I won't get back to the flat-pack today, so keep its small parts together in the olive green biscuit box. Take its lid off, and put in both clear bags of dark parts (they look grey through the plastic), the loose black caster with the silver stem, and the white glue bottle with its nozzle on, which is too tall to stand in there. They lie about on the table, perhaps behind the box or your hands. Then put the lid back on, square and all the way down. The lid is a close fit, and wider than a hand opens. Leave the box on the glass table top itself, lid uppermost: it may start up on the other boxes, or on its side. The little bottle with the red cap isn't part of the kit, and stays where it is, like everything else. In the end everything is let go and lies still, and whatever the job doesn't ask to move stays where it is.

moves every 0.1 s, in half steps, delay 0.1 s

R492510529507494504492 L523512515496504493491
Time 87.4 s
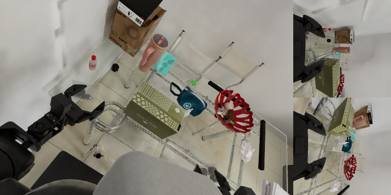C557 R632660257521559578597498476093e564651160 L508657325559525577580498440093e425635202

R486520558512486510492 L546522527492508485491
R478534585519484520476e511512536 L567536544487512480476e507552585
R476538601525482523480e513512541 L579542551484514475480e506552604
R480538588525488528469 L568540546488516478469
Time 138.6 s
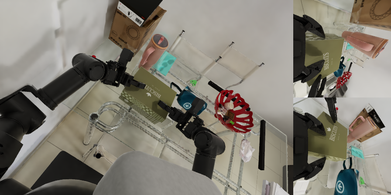C557 R598688339481567572592538489093e598639214 L563687364573560533565453441093e458640287

R469490508503494505500 L518506474494506498500
R469490508503494505500 L518506474494506498500
R469490508503494505500 L518506474497506497500
R469490508503496505500 L518506474497504497500
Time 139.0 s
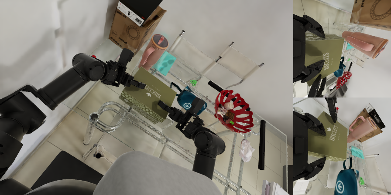C557 R598688339481567572592538489093e599639214 L563687363573560532565453441093e458640287

R478488504502496507500 L510506480494504498500
R487488501502494507500 L502506486494506498500
R502484494503494505500 L491502495496506499500
R516480488 L478498506
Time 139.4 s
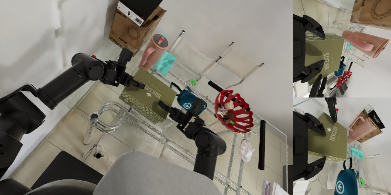C557 R598687338477566572591541491093e600638213 L562687362575560530563451440093e456640287

R510454478 L471464498
R502426471 L469432491
R493410473 L475412485
R495412472 L474416482
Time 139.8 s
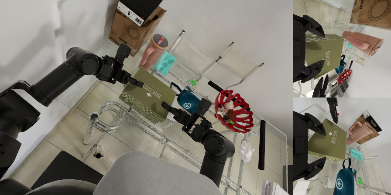C557 R599676332477567571591540492093e602638211 L557677359574561528563451440093e453639288

R496444486 L483450493
R500478500e510496493 L493482502
Re512496493
R503504497
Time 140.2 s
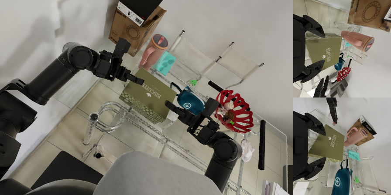C557 R598669330477566572591541492093e602638210 L555671358575560529563451440093e451640287

hold
hold
hold
hold
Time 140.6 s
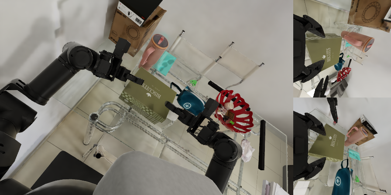C557 R598670330477566572591541492093e603638210 L555671358574560529563451440093e451640287

hold
hold
hold
hold
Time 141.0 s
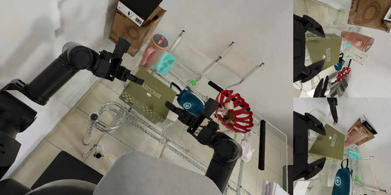C557 R598669330477566572591541492093e603638210 L555671358574560529563451440093e451640287

hold
hold
hold
hold
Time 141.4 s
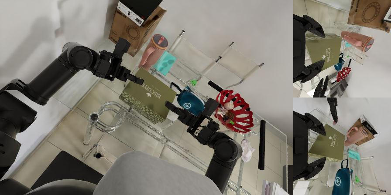C557 R598669330477566572591541492093e603638210 L555671358574560529563451440093e451640287

done
